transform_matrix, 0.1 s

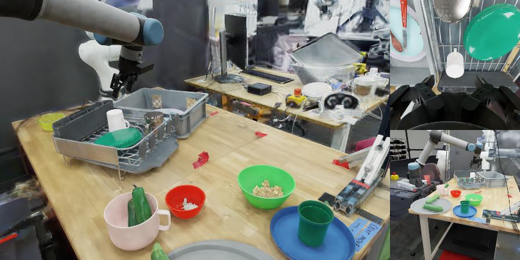R 590 437 218, -20 36 -91, -87 -49 0, 85. Camera 180 -547 521, 55 72 -42, 77 -63 -5
matrix: 0.443 -0.873 -0.202 0.590 -0.798 -0.487 0.356 0.437 -0.409 0.004 -0.913 0.218; gripper: 0.085

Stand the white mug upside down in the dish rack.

matrix: 0.447 -0.873 -0.193 0.590 -0.797 -0.487 0.357 0.437 -0.406 -0.005 -0.914 0.225
